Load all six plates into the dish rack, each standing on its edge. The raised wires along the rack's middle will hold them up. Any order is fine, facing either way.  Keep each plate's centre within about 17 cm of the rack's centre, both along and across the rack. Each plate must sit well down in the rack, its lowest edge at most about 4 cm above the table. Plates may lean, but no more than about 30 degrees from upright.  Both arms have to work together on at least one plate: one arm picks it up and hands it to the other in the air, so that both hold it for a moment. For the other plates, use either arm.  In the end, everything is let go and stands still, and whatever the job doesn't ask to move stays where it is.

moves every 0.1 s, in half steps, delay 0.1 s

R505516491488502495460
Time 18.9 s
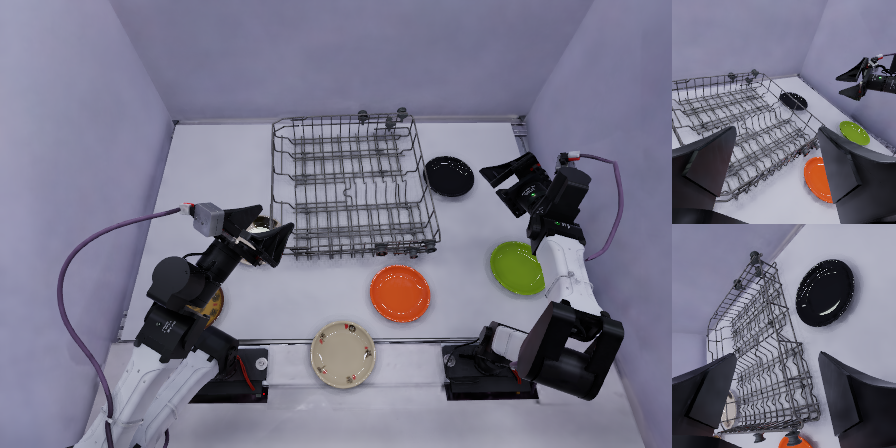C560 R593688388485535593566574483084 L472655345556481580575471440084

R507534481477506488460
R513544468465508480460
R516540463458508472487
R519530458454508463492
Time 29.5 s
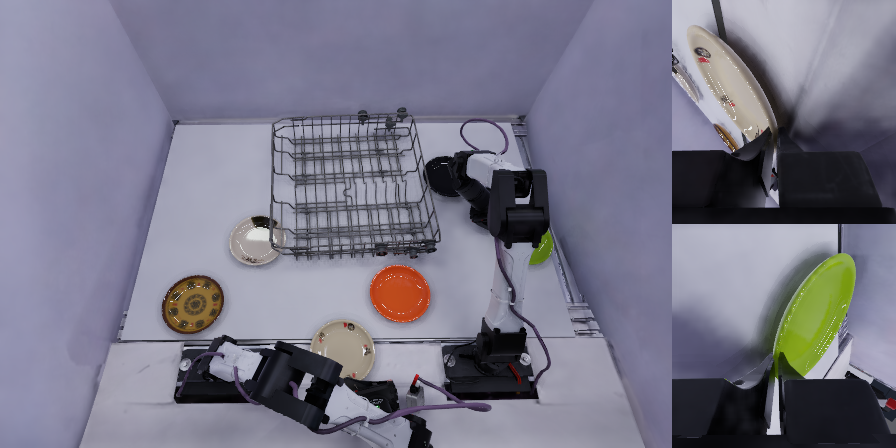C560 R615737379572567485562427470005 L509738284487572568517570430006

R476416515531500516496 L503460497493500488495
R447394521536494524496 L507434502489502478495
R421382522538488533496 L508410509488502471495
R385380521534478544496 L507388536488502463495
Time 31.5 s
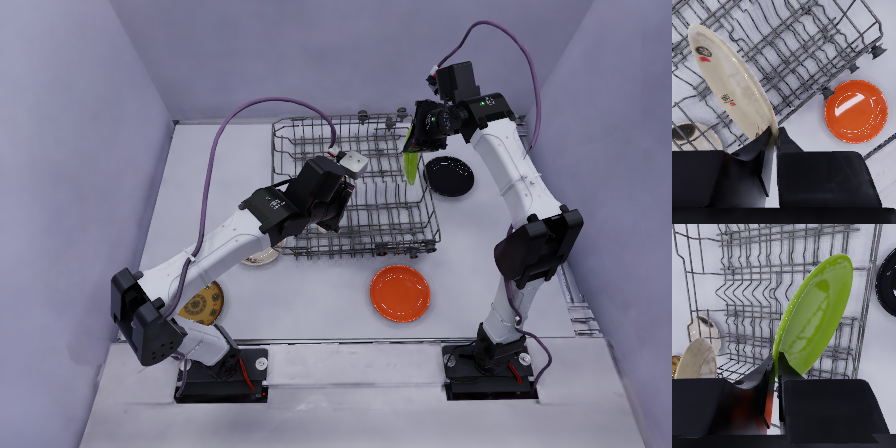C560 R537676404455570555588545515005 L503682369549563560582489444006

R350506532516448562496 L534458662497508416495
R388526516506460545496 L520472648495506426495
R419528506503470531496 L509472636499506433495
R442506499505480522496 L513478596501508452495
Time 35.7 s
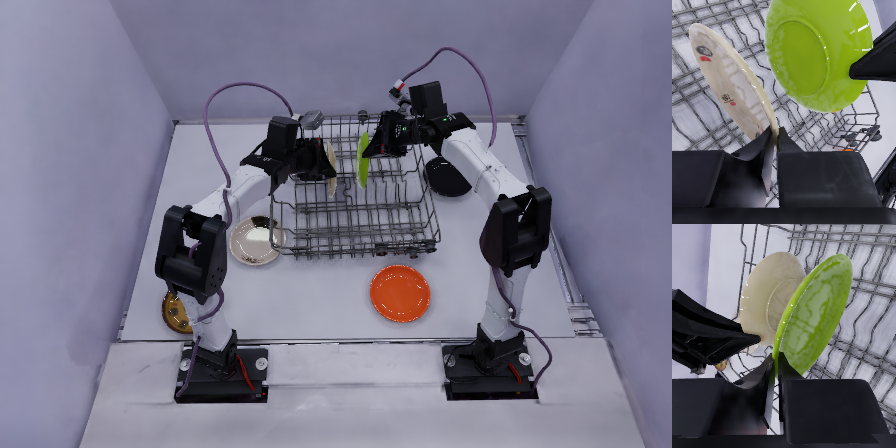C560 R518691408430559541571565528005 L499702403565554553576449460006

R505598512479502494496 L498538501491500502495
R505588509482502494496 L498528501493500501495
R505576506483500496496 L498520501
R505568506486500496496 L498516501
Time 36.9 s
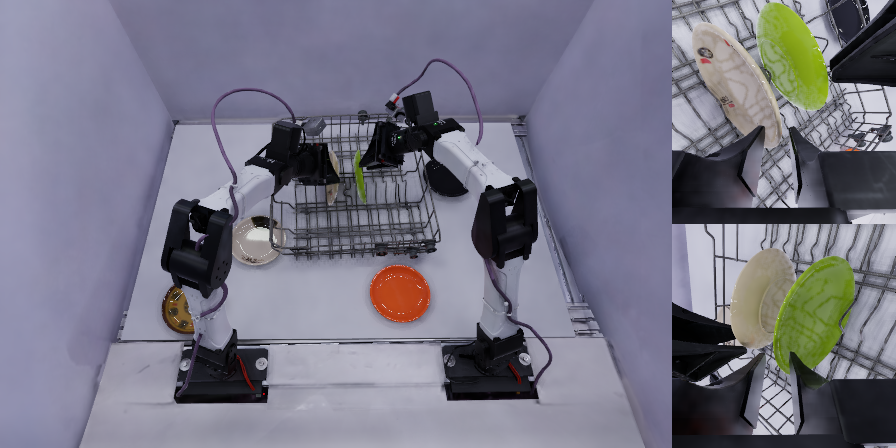C560 R519704410433565535574564520027 L499707404564557551577449462027

R510492494501502502500 L491496489499498498500
R515478490 L484490484
R524466482506502500500 L471482475502496499500
R539456475506504498500 L458476465503494500500
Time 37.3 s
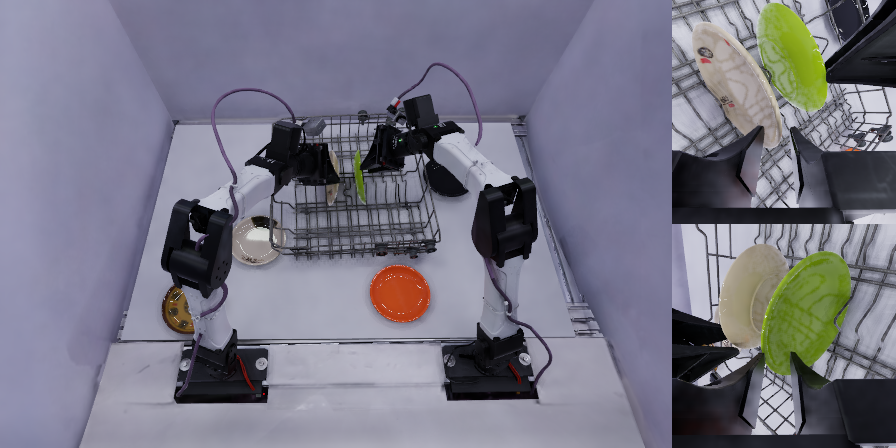C560 R520705409432565535573566519027 L499708403564558551577449462028

R552438469518496493506 L443458454508490506505
R561420467527488488506 L436442452514488514505
R570422465539470478500 L423458424515486537500
R577434461544458468500 L410490398512486558500
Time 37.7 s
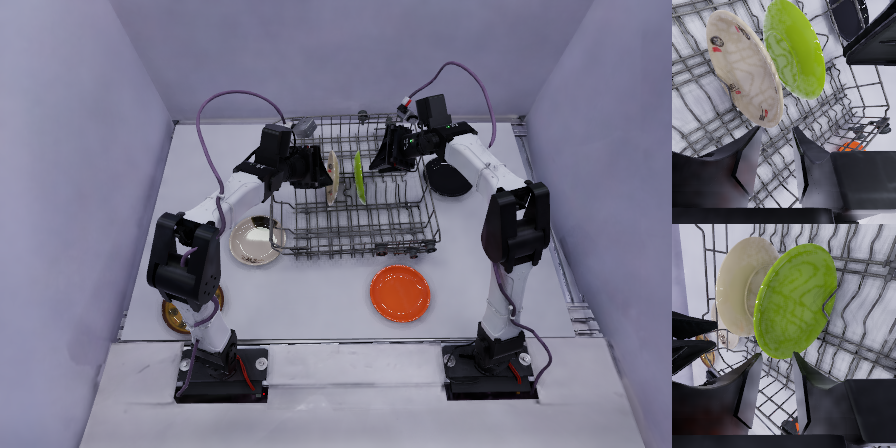C560 R529699407434565538575561525033 L492699398560556558580454461032

R583460465547448460500 L402524371505486574500
R584476469548442457500 L400544356498488582500
R583480475551438458500 L397552352497486586500
R581478479553436458500 L388554351495484588500
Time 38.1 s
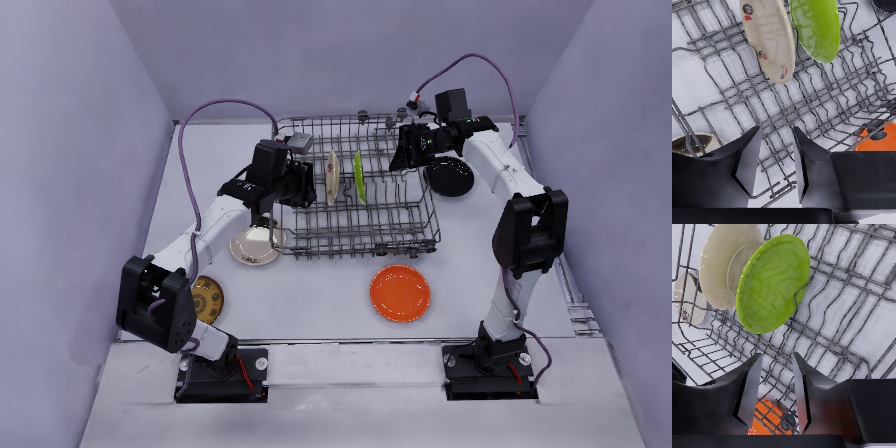C560 R541699405438569536576541551033 L482698379539566564591483462032

R580474480556436458500 L383550355498480588500
R579476478556436458500 L380546360499478589500
R579486476553436458500 L380546363501478588500
R580498474551438455500 L377546366502480587500
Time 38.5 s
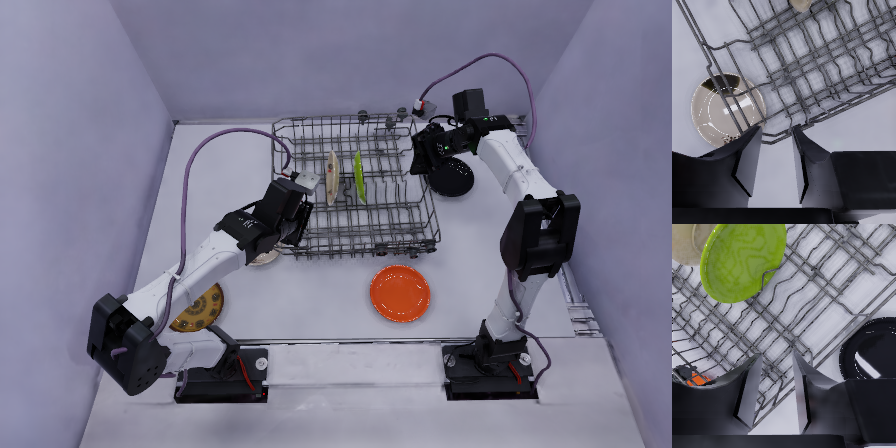C560 R554699405441572537563512577033 L473702359513574566591518463032

R580506480551438455500 L370554364503482584500
R580510483550438453500 L364556363503486581500
R579508491552438453500 L356562378506490576500
R578506500555438454500 L353562393509494573500
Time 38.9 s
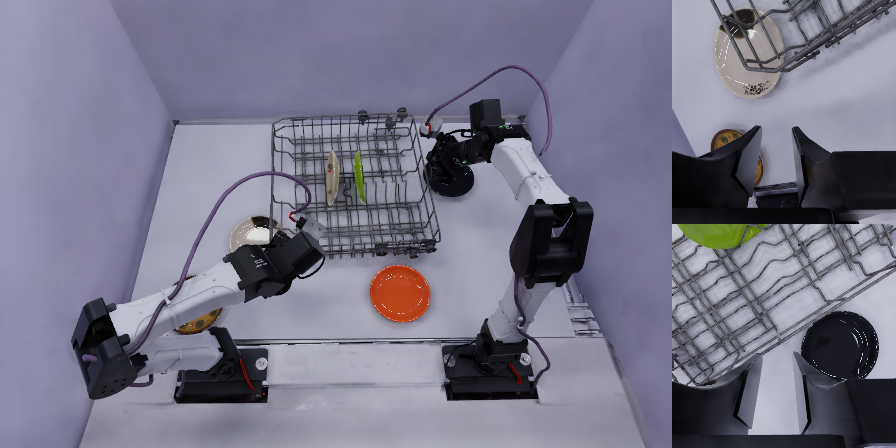C560 R566704403445575536540487591033 L463711338491574566579546459032

R576506504559440455500 L353562428512488561500
R574504511562440456500 L363560455513480549500
R573508512561442454500 L384548483510472534500
R570510515562442453500 L404538497509468524500
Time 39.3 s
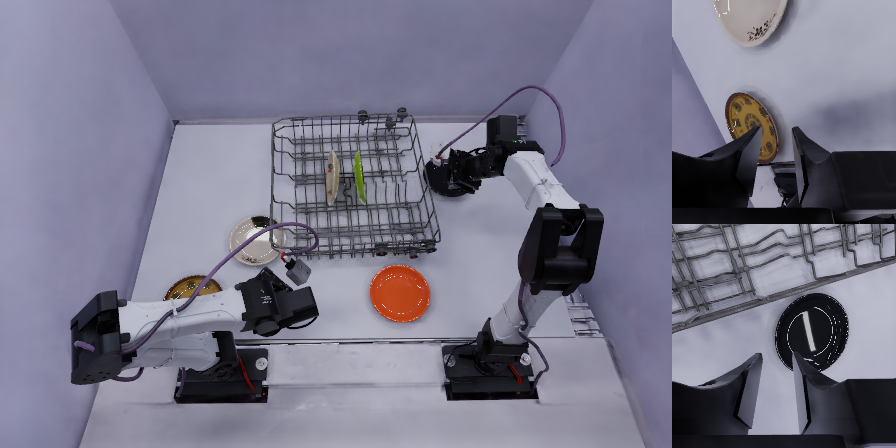C560 R579711402449577539512462592033 L447722328473570566567563461032

R561526511552450459500 L424520503508472519500
R553538507540456464500 L440512503507478518500
R532544513520470478500 L454502502507488518500
R514552520505480488500 L460498499509492516500
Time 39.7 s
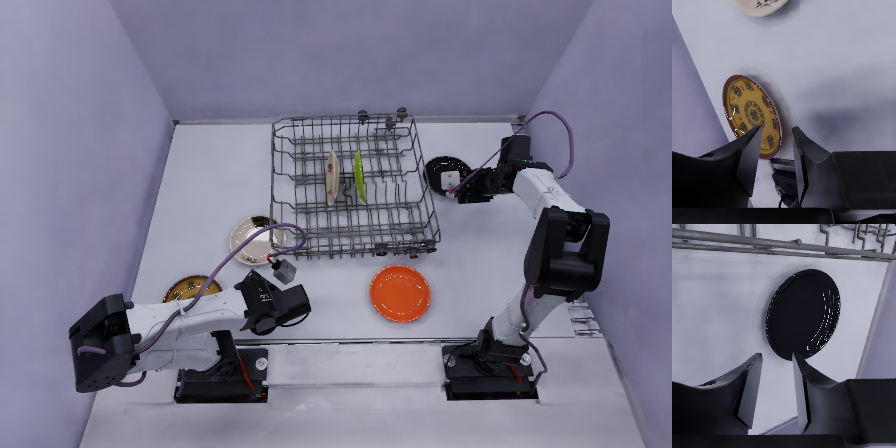C560 R588718402453577543488446583033 L441726328463570561570564469032

R500552518495488494500 L463496500507494515500
R496546514490492498500 L463496500507496515500
R495514512496496498500 L465494498506496516500
R496488514 L465494498507496518500
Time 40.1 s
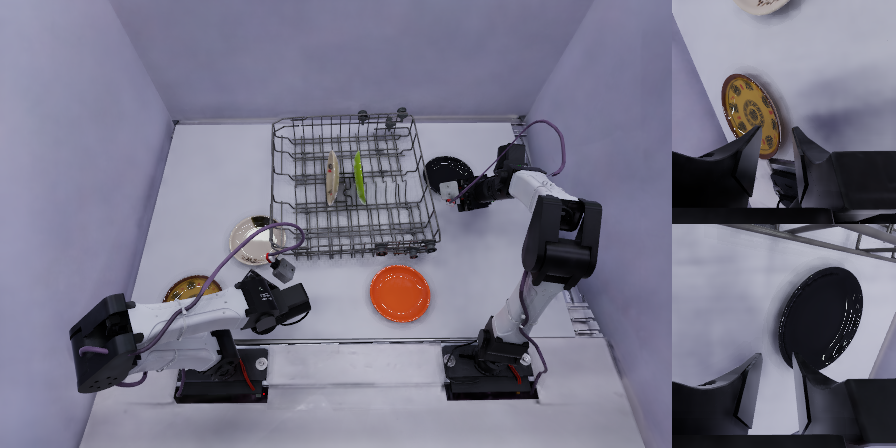C560 R588728403452580537484451586033 L441726328463569562570565470032

R496480511504496499500 L467492499506496516500
R496482508 L475494498505498512500
R496482508 L482494497502498509500
R494484508 L489496499
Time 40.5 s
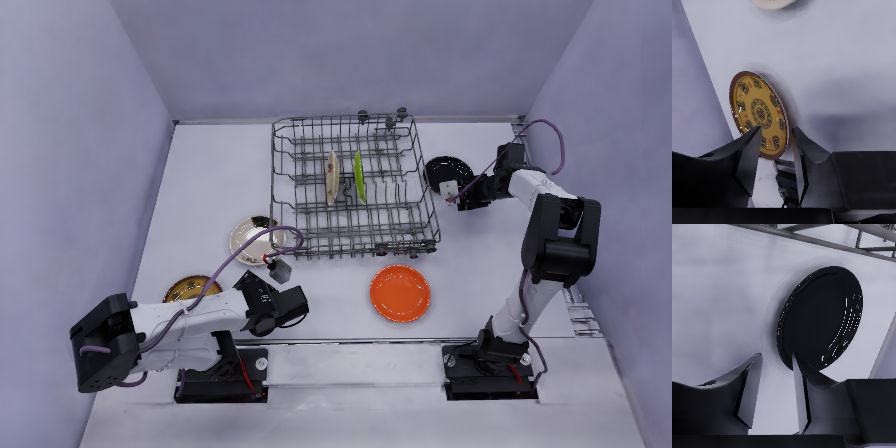C560 R589728404452579538484450585033 L437725328458565563567569473032

R495486504 L496498498
R496494498
R496500493
R496502493
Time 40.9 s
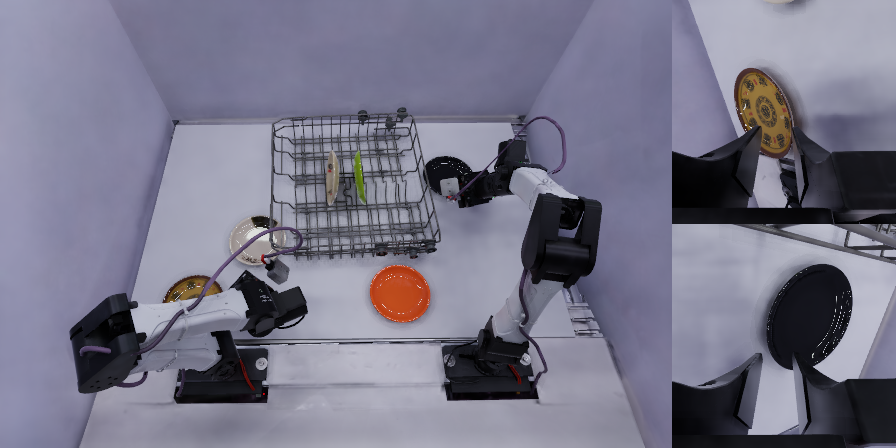C560 R589726406453579539483449584033 L437725328457564563566570473032

R496500495
hold
hold
hold
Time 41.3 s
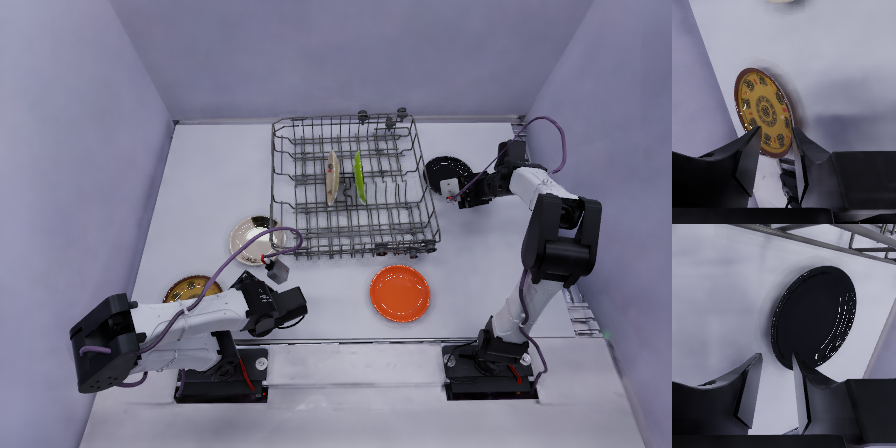C560 R589726405452580538483450585033 L436725328457564563566570473032

hold
R500516506497500500500 L501524502500496494500
R498534510493500501500 L498548504502492490500
R499550514488500502500 L484562500502486493500
R496566514486500502500 L479564500500480494500
R495558512488500502500 L477548501500476497500
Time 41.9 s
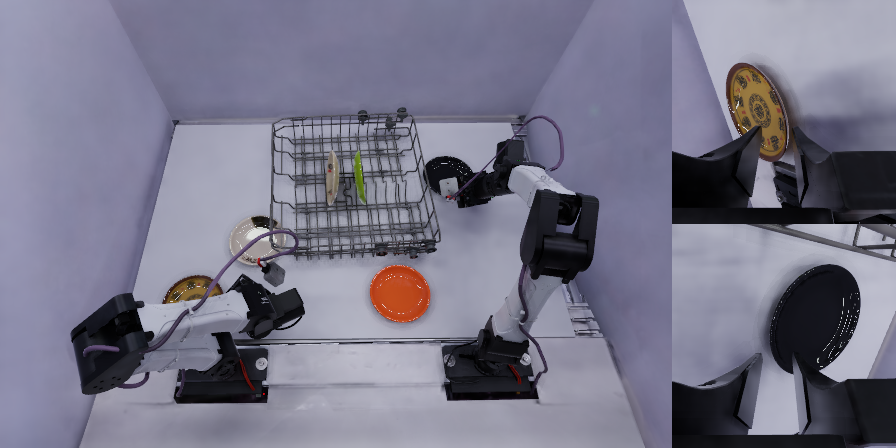C560 R589731407452581535483453587033 L432732327452564560567571477032

R495544512491498502500 L476534502500472497500
R494526515 L480522504500474497500
R494516518 L481514503500476497500
R494514508 L490510503500484497500
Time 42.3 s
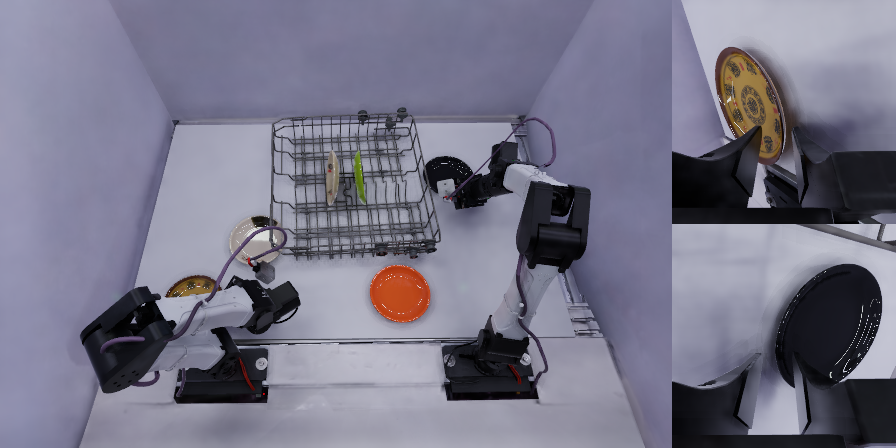C560 R589736409451581532483455588033 L428735326443564552569571487032

R493512504 L494506502499490498500
R493512501 L501506502
R494512502 L504506502
R493512501 L507506505
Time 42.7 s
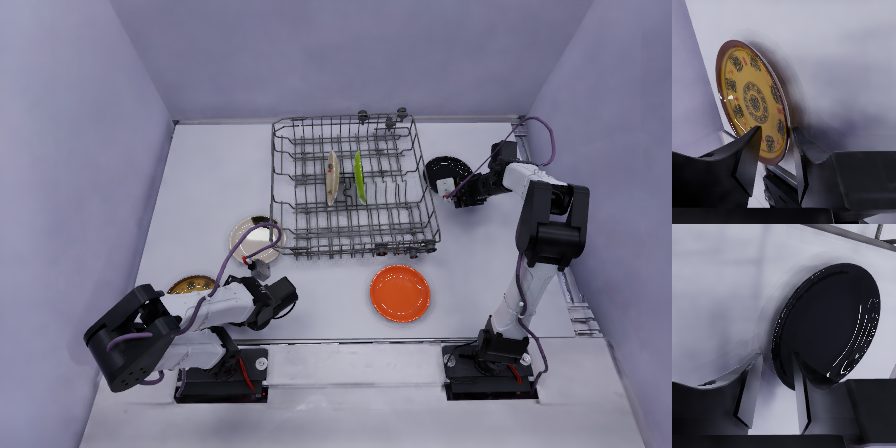C560 R589736409451581532483455588033 L426736326441564549568572489032

R493512501 L507506505500498494500
R494514500 L508510506502498493500
R496512501 L511512507502498493500
R498512501497500500483 L509516505502498493484
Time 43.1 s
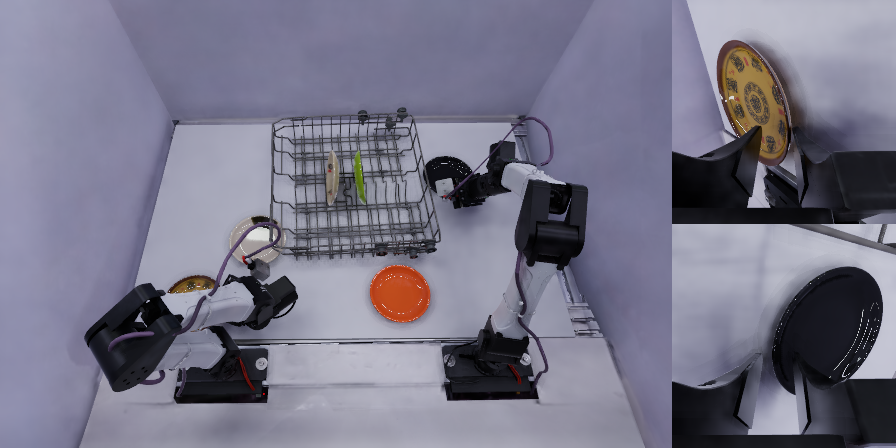C560 R588737409451581531483456588033 L426736327440563549568573489032

R498514501497500500483 L508520504500498494484
R498512501497500500471 L504516499499498496472
R500508500500500500483 L496510493496498498483
R505502496499502498490 L490498488494498502491
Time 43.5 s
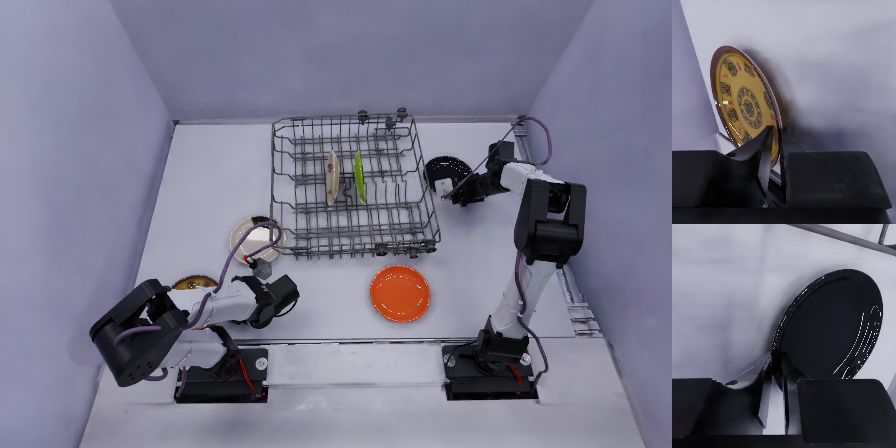C560 R588736411451581533482454587010 L427737328441564549569572490003

R508504485496504498491 L486490483493498504500
R511488483499506498491 L485474482491500505500
R517472480502508499491 L483458480490500506500
R517448480505512503491 L494438490491504502498
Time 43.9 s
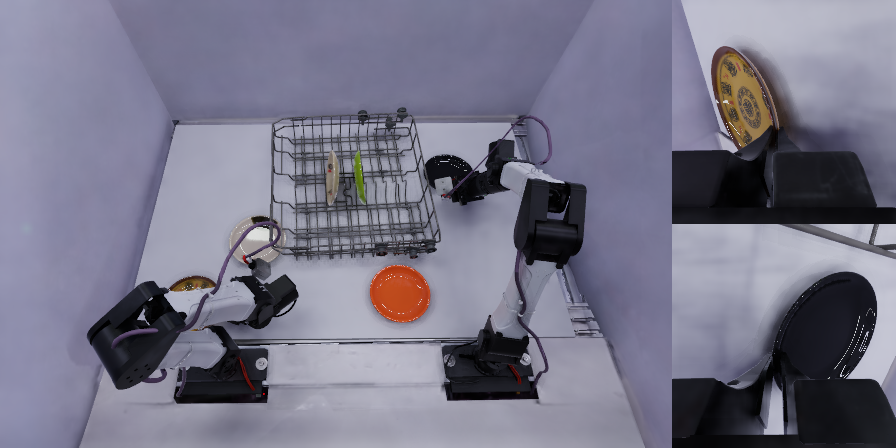C560 R588736411451581533482453587009 L426736326441565548570571490003

R516424479508516509492 L507422502492506499498
R509400477505528525493 L529404528494510484498
R505386472501538538495 L546396545497514474498
R495372478501544554500 L562384574505520456498
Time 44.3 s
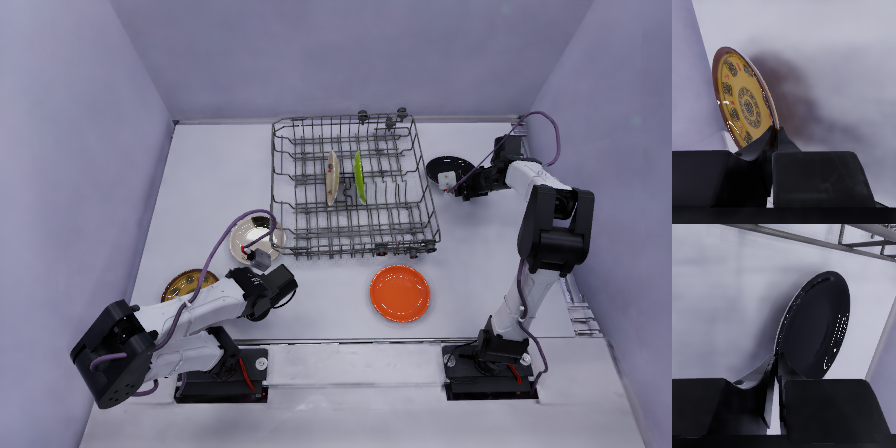C560 R588726410450577539492450586005 L431724331448569550577563492003

R483360486500548562500 L577378592512524446498
R463362490498548569496 L581376602514528436498
R448368494497548571496 L590374613520532428498
R431370495498544572496 L588378614522534424498
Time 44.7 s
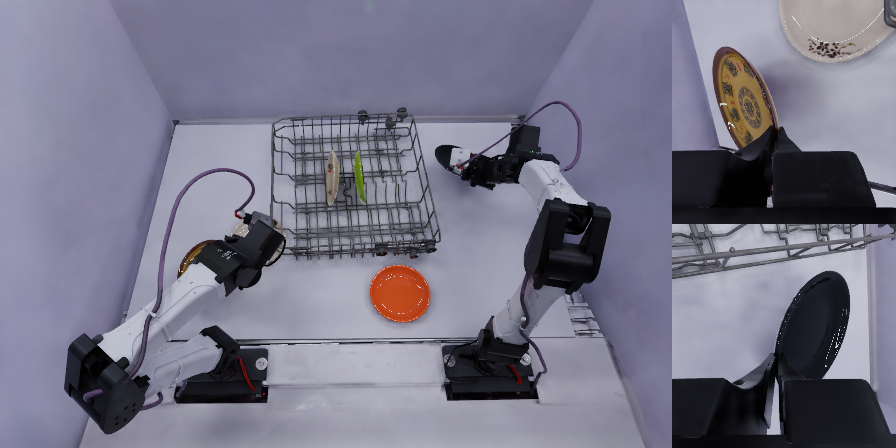C560 R585710408442564550525455586005 L440706345472577558592538493003

R420370494498540572496 L590380613525538421498
R407364492501534572496 L583378611528538422498
R404360492502532574496 L578372609532538421498
R413360492504530573496 L572362617540534420498
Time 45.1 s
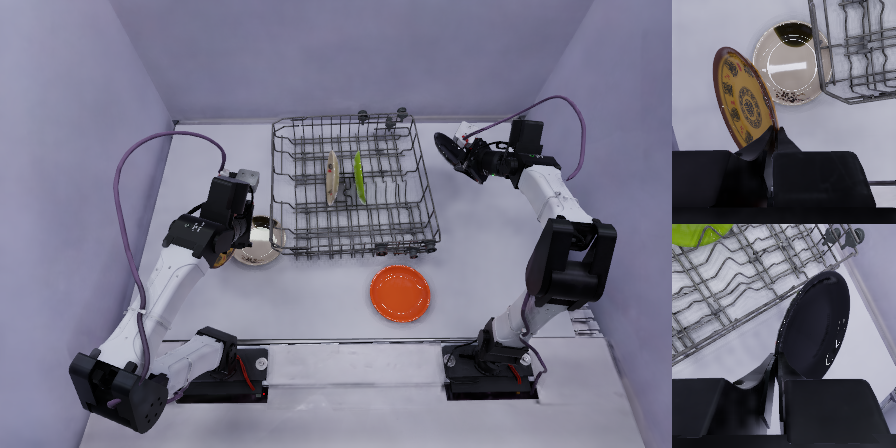C560 R573696406436549559553473580005 L447692360504576564599504489003

R418362493505530574496 L571354625545530420498
R416376500502530574496 L583360642545526423498
R411388506502530574496 L595366653544520424498
R402406517499532574496 L616388653536518428498
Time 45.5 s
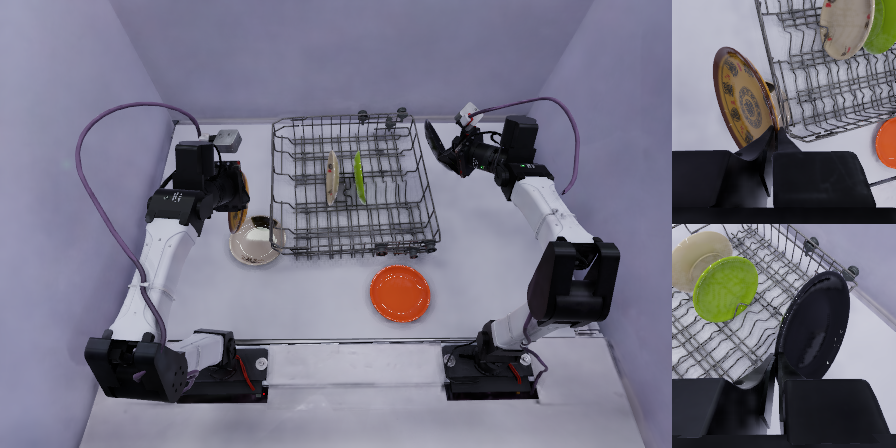C560 R559684404431532565568498573005 L453680378530563572595472484003

R399418522496532574496 L628404649530516430498
R395432521495532575496 L643426633524516435498
R393442519494530573496 L658438620521516438498
R402470514490524566496 L655458594515518446498
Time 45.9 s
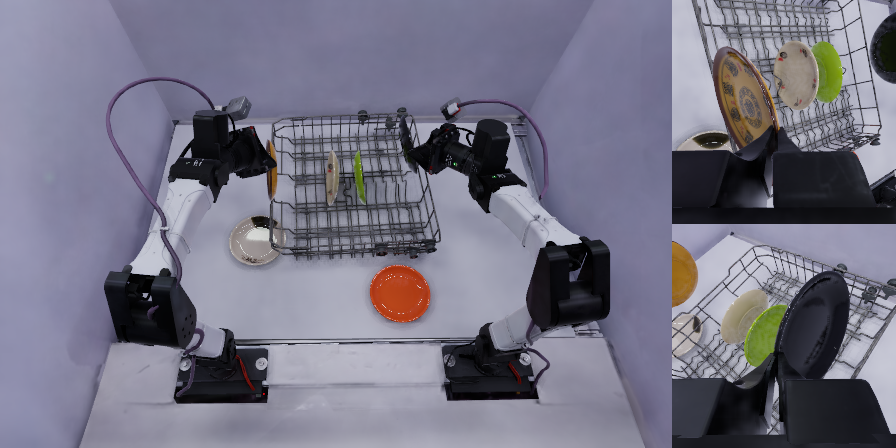C560 R540681403430518569571527565005 L469681399546552572584448484003

R414494510488520557496 L642472576511516454498
R445516507488516539496 L605486550507514468498
R468530506491514523496 L577496532505512478498
R491518511499512511496 L548486520508512485498
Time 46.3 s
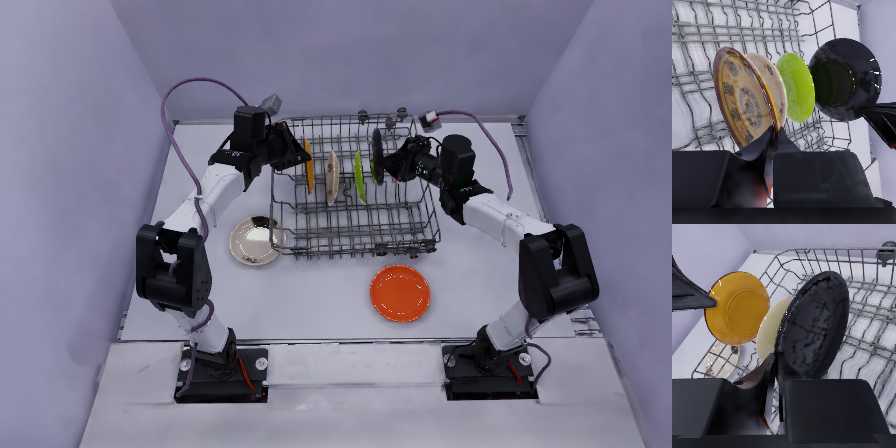C560 R526689401430518569567549556005 L485690407555551566576436486003

R503508513505510506496 L534476513511510488498
R506488513512508505496 L529464510515510490498
R507476512515508506496 L526456507516510491498
R507470512516508507496 L526454507518510490498
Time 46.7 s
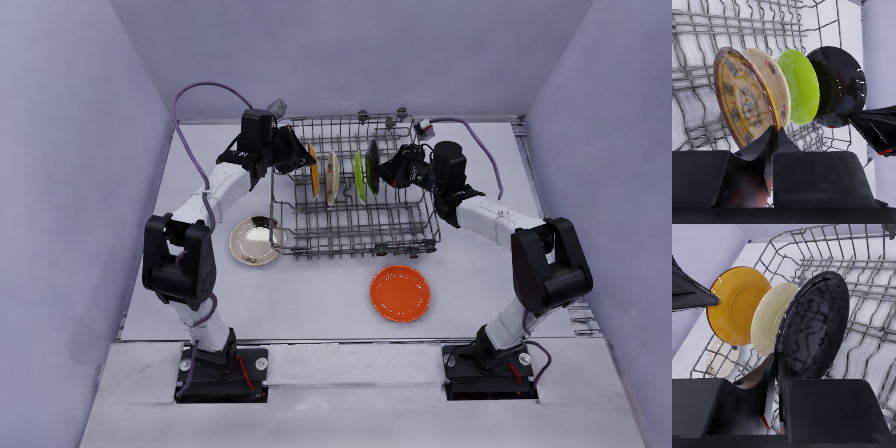C560 R525694401430521569568551553005 L486693408555552565575435488003

R507468512516508507496 L526456507516510491498
R507468512515508506496 L526456507516510491498
R507468512515508506496 L525456505516510491498
R507468512515506506496 L524460506515510493498
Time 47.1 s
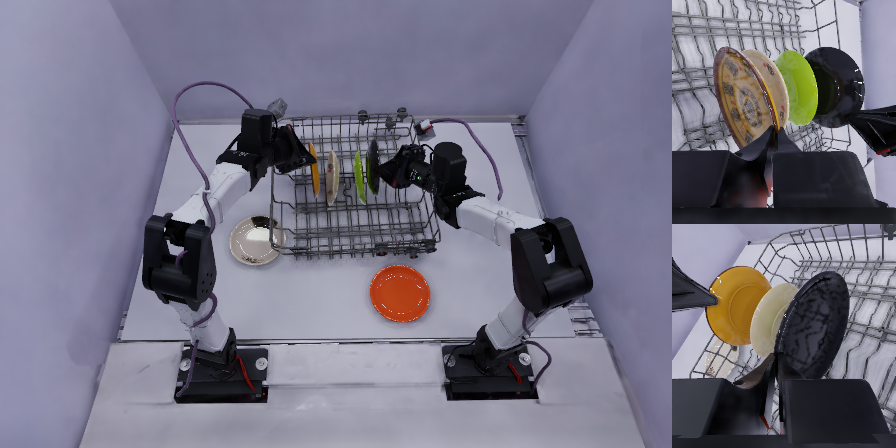C560 R526694402431520570568551552005 L487692408556550565575435486003

R505468509515504506496 L517464504512508493498
R502470506512502505496 L509472505509504495498
R501476504510502502496 L504480505506502498498
R501482502507500502496 L500488503
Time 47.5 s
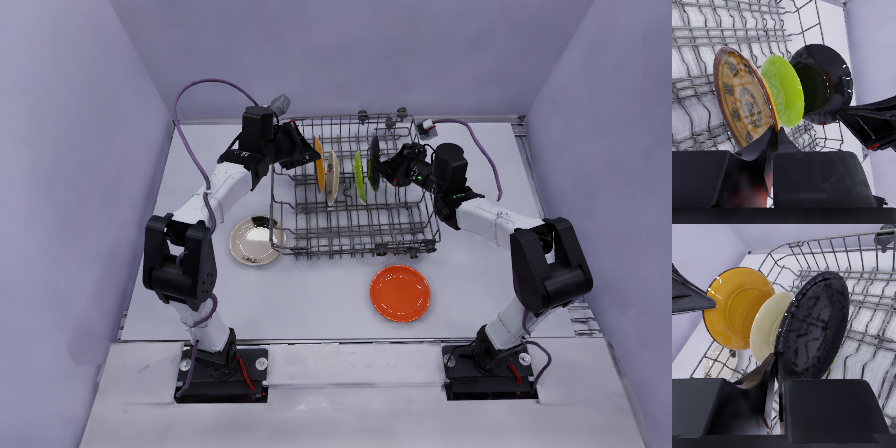C560 R526692403432515572568550553005 L489688408560545566572433480003

R503488500 L497494500
R502492499
R500494497 L497504497
R500496497 L497504497
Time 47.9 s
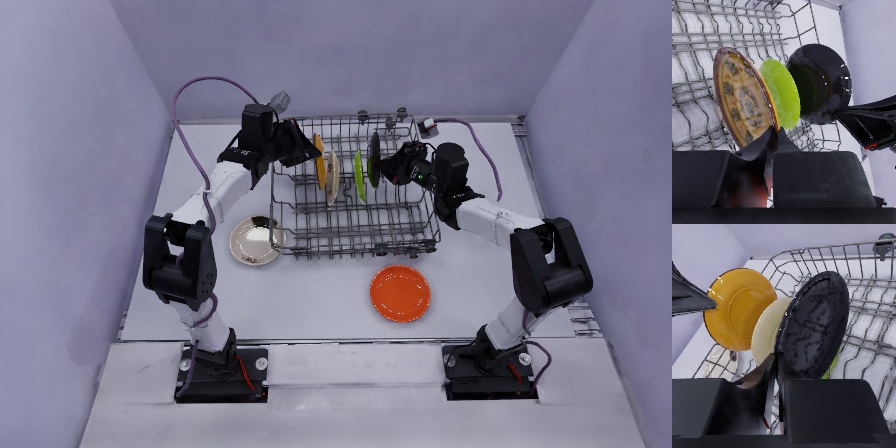C560 R526691403432514572568550554005 L489687409560545566572433479003

L497504497
L497504497
L497504497
L497504497
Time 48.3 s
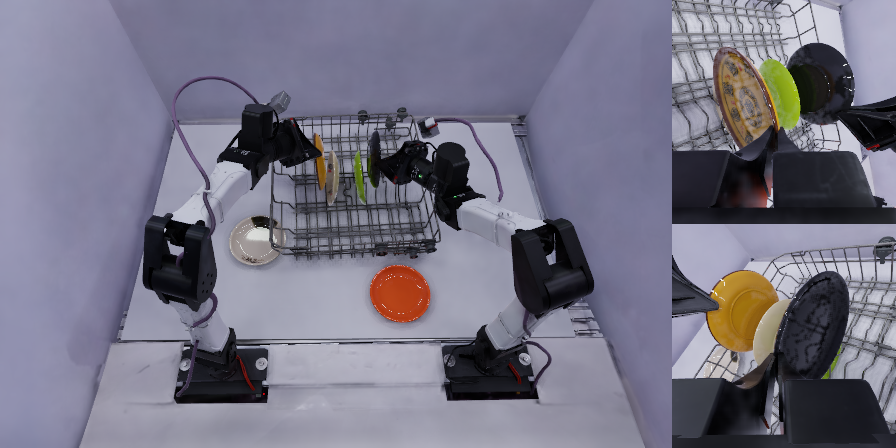C560 R526690403432513572568549554005 L489687409560545566572433480003

L497504497
R503504500 L497504497
R502504499 L497504497
L497504497
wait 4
R500514503496500498496 L497514505497498500498
R500524506493500498496 L495528512494498502498
R499540508489500496496 L496546514491498502498
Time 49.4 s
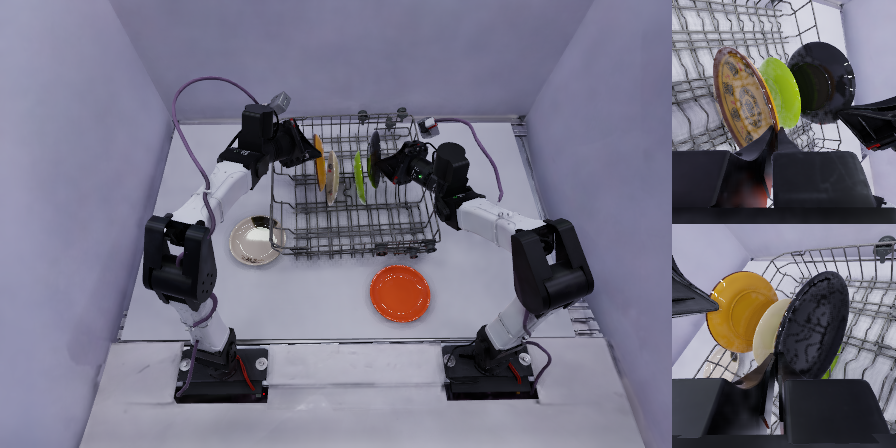C560 R526690403432514572568549554005 L489688409560545566572433480003

R498554510486500496496 L497562515487498503498
R499568511484502493496 L499576517483498504498
R500580513481502493496 L497586515481498505498
R502578512482502494496 L496582514483498504498
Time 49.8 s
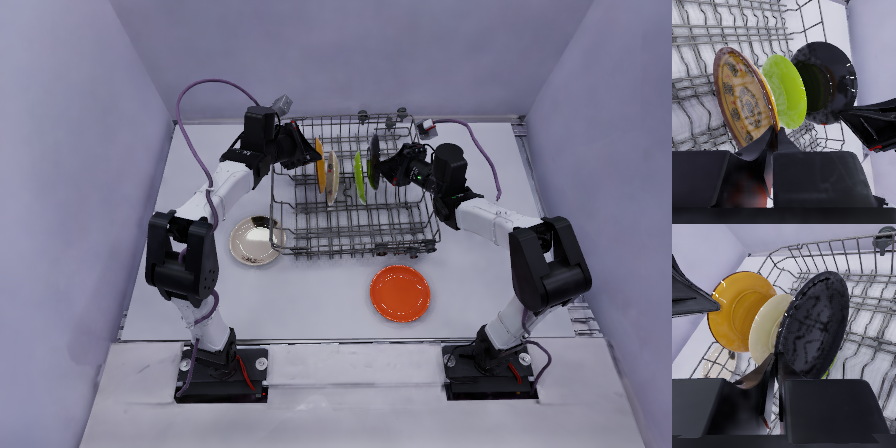C560 R526695403433517572569551552005 L489693409560549563573433483003

R502574512482502494496 L496574511485498504498
R501564510485502494496 L496566511487498503498
R502556509488502495496 L495560509487498503498
R502546509489502496496 L495554509490498503498
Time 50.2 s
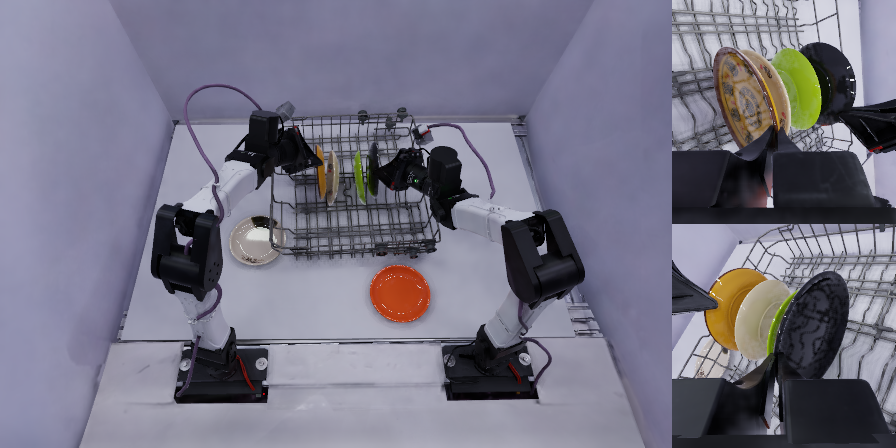C560 R526701404433522571570552550005 L490699410559552561573433486003

R502540509492502496496 L494546508491498502498
R502536509492502496496 L494540508491498502498
R504534507493502498496 L495536507494498502498
R504532507493502498496 L495536507494498502498
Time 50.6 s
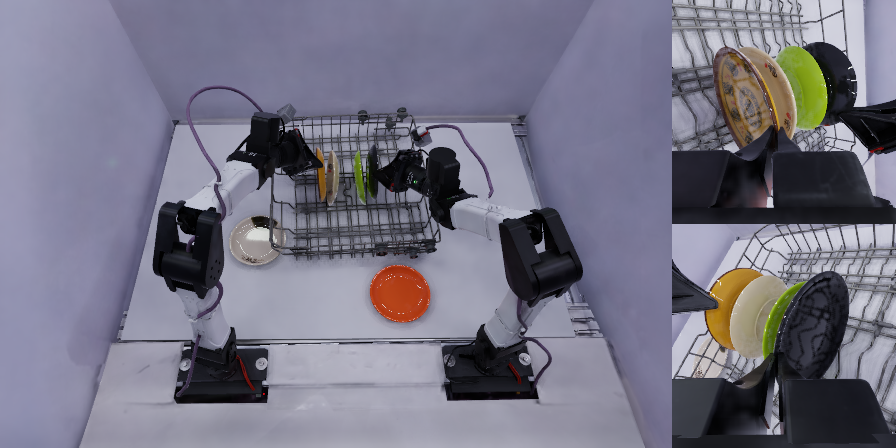C560 R526702404433523571570552549005 L490700410559553561573433487003

R504530507493502498496 L495536507494498502498
R502530506493502498524 L495536507494498502526
R502526506495502497524 L495532507494498502526
R505514503497502500521 L494520502496498501522
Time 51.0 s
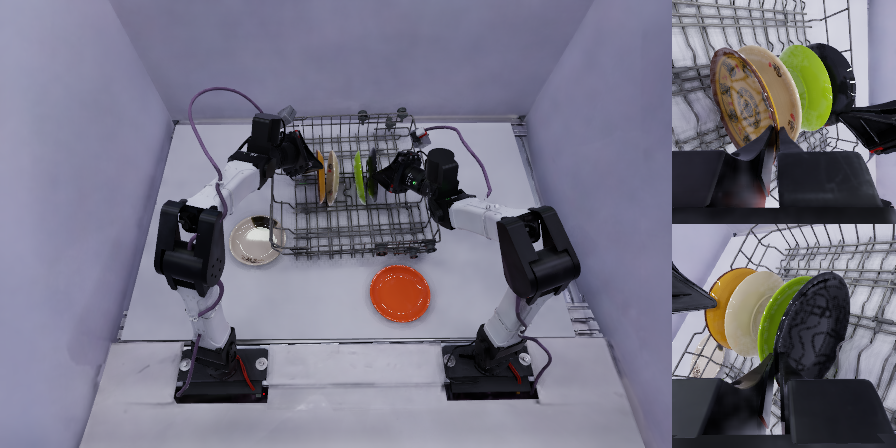C560 R526705404433525570570553548026 L490703411559555560574434488027

R507504499 L492506499
R514498491 L485494492
R517496483500502500500 L480488485502498499500
R530494470500504497500 L473478473504496499500
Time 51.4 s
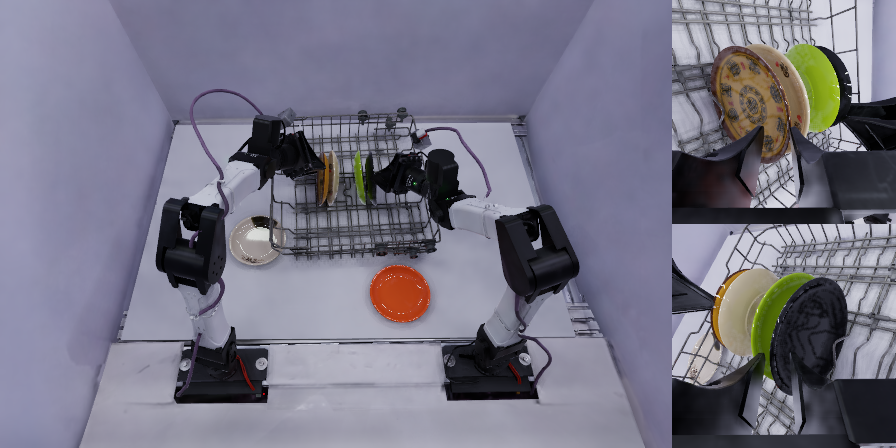C560 R527707404434527570571553546027 L489704411559555560574434489028

R536484462503506497500 L464468463504494499500
R542468447504508489505 L456448454507492499505
R544464437505510481505 L453428450513492500505
R537484407498508457500 L437440428507488502500
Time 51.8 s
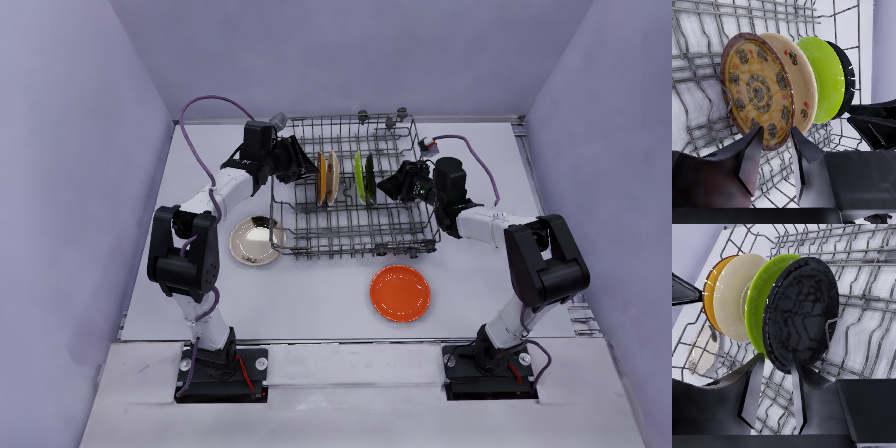C560 R533705397437528572573552544032 L483702406557554562574433491032

R529510379491506437500 L420460405501484504500
R514532355484502419500 L404500382489480509500
R507546340479498410500 L393528373483478511500
R517550340477500407500 L398544363481478511500
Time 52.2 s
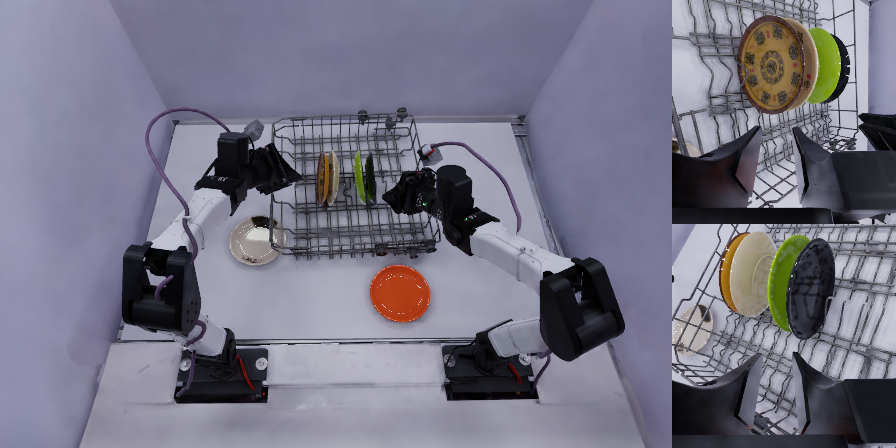C560 R532701379445542572584531546032 L470698391549554568575434498033

R528542346480502407500 L405550355479480510500
R530526355487504409500 L416556354479486510500
R531516356492504413500 L422560357481490508500
R532520358495502416500 L413566380481496505500
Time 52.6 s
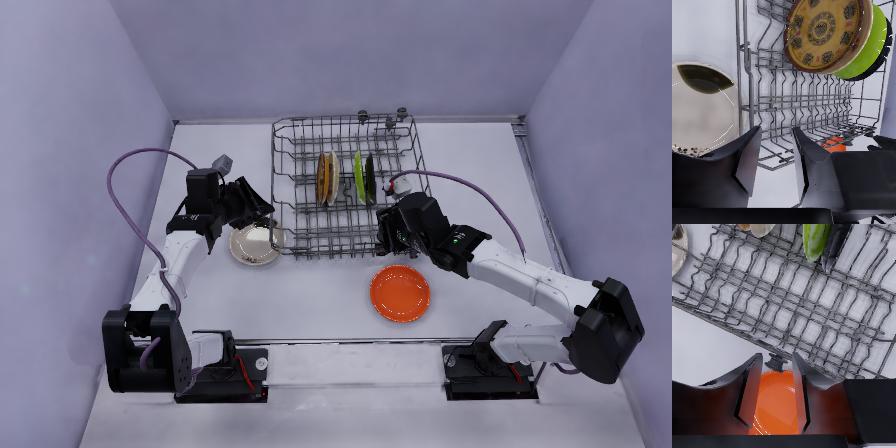C560 R528705355461565565586500551032 L454704371538561570577438512033

R534524360494502419500 L405572397479502500500
R530534365494500419500 L390566425479504491500
R526538366494498419500 L386560439483504483500
R524538373500496419500 L409562454482508473500
